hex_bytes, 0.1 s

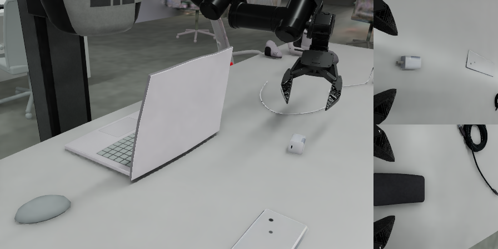R -482 410 374, 39 83 -39, -71 0 -71, 92. L 319 353 859, -29 71 -64, -91 0 41, 92. Camera 443, 1 43 90, 100 -3 0

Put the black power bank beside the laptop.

7EC801849800800800000800800800800800800000
